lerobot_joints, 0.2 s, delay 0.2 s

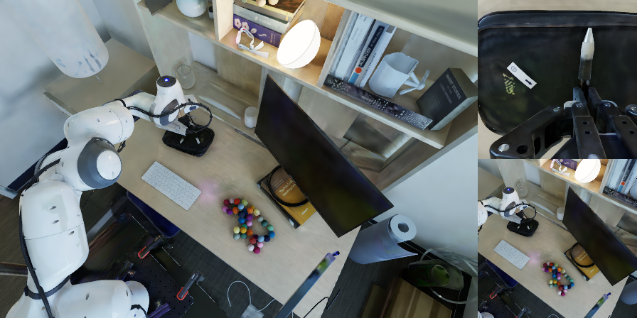R joints 50 59 -26 -78 29 132 -5, 632 374 49, 1 0 -100, -34 94 0, 9. Camera 282 -257 1076, 35 29 -89, 64 -76 0
{"j1.pos": 50.0, "j2.pos": 58.8, "j3.pos": -25.7, "j4.pos": -77.9, "j5.pos": 28.6, "j6.pos": 132.4, "j7.pos": -4.8, "grip.pos": 10}

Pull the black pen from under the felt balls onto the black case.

{"j1.pos": 49.5, "j2.pos": 60.2, "j3.pos": -25.7, "j4.pos": -75.8, "j5.pos": 28.8, "j6.pos": 130.7, "j7.pos": -3.2, "grip.pos": 0}
